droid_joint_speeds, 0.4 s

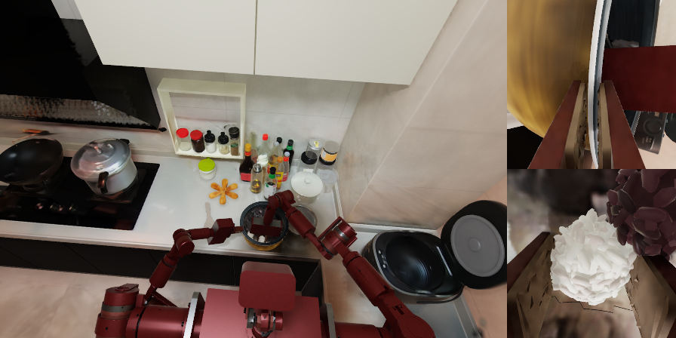R joints -22 111 41 -19 49 88 33, 448 -5 34, -16 12 -98, 2 -99 -12, 30. L joints 64 88 -62 -102 -47 66 -62, 441 100 136, 38 -82 -42, 18 -38 91, 4. Camera -95 33 1224, 64 2 -77, 7 -100 3

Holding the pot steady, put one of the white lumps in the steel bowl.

[0.04, -0.03, -0.01, -0.14, 0.03, 0.12, 0.08, 0.64, 0.00, 0.00, 0.00, 0.00, 0.00, 0.00, 0.00, 1.00]
